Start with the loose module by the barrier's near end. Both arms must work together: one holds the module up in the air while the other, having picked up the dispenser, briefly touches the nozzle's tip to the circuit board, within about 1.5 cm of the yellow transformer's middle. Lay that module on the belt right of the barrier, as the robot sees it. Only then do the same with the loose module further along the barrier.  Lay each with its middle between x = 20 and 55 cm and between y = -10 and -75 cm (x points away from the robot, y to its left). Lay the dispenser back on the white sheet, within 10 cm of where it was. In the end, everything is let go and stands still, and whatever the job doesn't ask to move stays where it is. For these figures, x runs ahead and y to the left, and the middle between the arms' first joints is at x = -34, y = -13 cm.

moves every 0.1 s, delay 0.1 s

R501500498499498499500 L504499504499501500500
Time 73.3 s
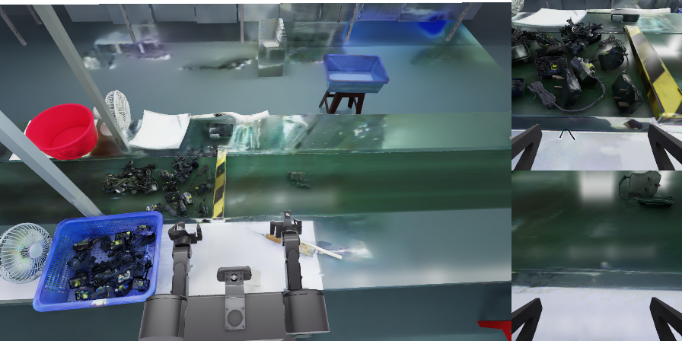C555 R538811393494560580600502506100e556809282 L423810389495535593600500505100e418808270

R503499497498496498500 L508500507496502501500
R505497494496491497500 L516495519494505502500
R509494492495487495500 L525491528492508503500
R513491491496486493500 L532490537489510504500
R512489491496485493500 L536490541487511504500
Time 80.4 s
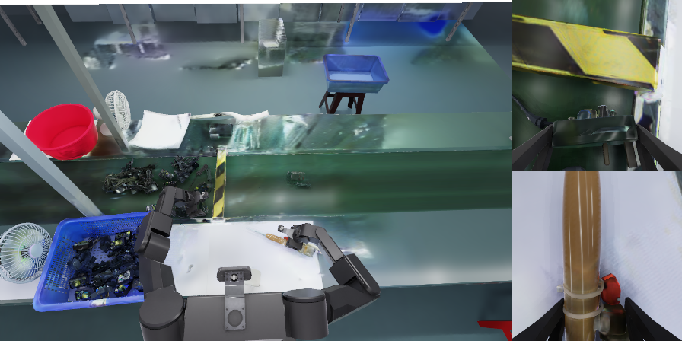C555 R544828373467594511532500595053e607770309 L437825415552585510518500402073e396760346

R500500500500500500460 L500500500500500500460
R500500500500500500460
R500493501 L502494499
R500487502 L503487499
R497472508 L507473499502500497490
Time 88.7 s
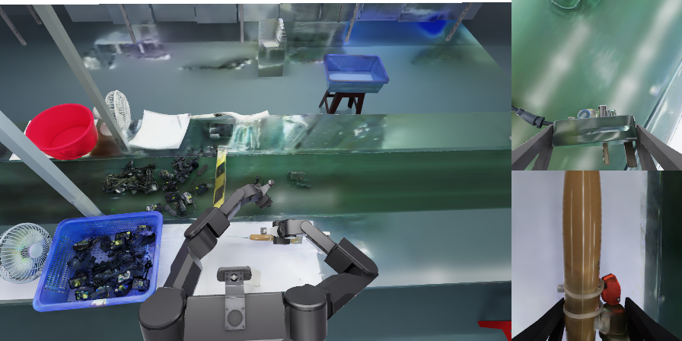C555 R525810373469593519499480598053e605761324 L518819426547583529553500415073e443760357

L494521496498499503490
L496516495
L497513495
L496512495
L496511495
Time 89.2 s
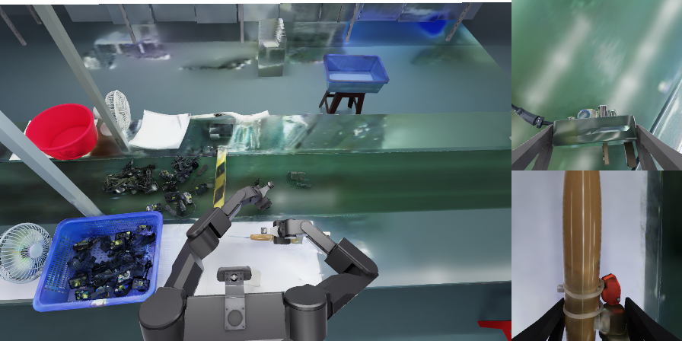C555 R526810374469593519499480598053e605761324 L518822426546584529553500415073e445760357

L496511495
L496511495
L496511495
L497509496
L497505498
L498502500
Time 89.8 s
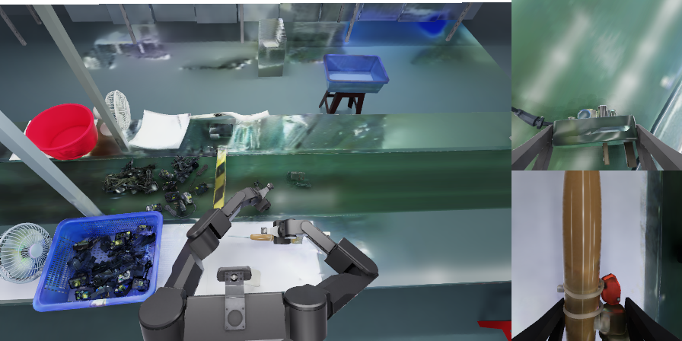C555 R526810374469593519499480598053e605761324 L517824425545585528553500416073e445761357

L499501500
hold
hold
hold
hold
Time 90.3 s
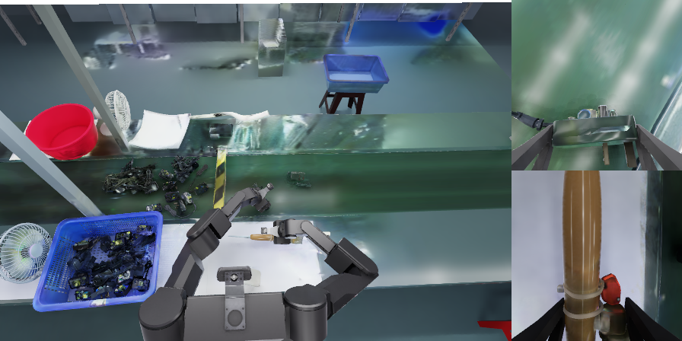C555 R526810374469593519499480598053e605761324 L517824425545585528553500415073e445761357

hold
L500500500500500500523
L500500500500500500523
L499500500500500500521
L500500500500500500505
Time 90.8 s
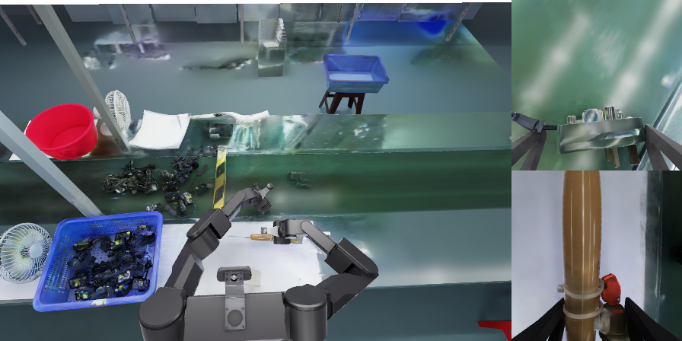C555 R526810374469593519499480598053e605761324 L517824425545585528553500415095e445761357

hold
hold
hold
L498494499
L496488498
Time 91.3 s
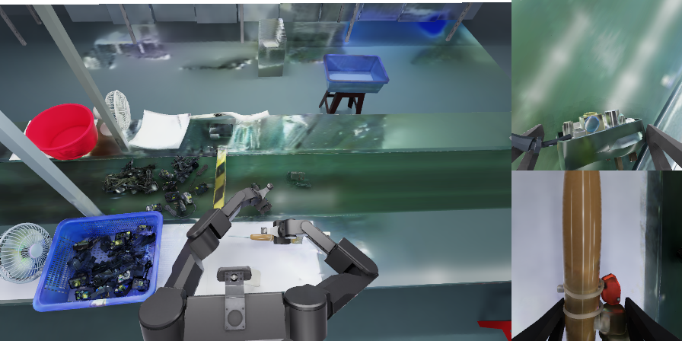C555 R526810374469593519499480598053e605761324 L516825424544586527553500415095e443762357

L495472497
L489460498501498497500
L484459503503493496500
L482464504503491496500
L479476505502487496500
